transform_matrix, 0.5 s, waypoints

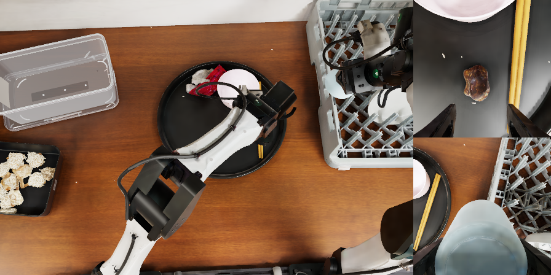R 418 -298 240, 47 10 -88, 19 -98 -1, 64. L 364 -76 64, 29 0 -96, -3 -100 0, 47. Camera 28 47 893, 37 -2 -93, -5 -100 0
right matrix: 0.861 0.190 0.472 0.418 0.161 -0.982 0.100 -0.298 0.482 -0.010 -0.876 0.240; gripper: 0.064
left matrix: 0.956 -0.028 0.293 0.364 -0.027 -1.000 -0.005 -0.076 0.293 -0.004 -0.956 0.064; gripper: 0.047

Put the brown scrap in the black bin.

right gripper: 0.059
left matrix: 0.960 -0.008 0.279 0.379 -0.013 -1.000 0.016 -0.073 0.279 -0.019 -0.960 0.024; gripper: 0.048
